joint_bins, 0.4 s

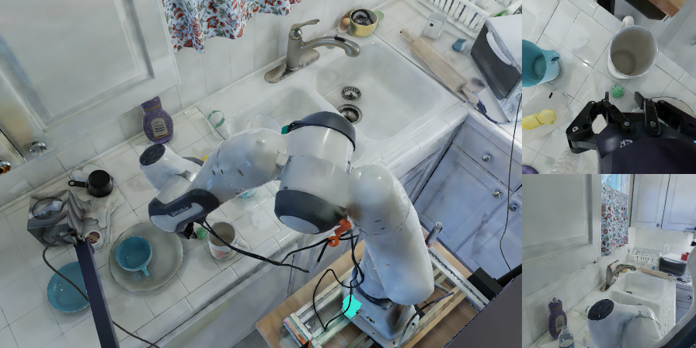R joints 55 25 -24 -120 12 131 -9, 439 276 271, -19 -11 -97, -55 84 1, 61. Camera -115 473 1461, 42 -33 -85, -61 -79 0

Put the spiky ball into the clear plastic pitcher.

126 135 130 128 132 135 125 177
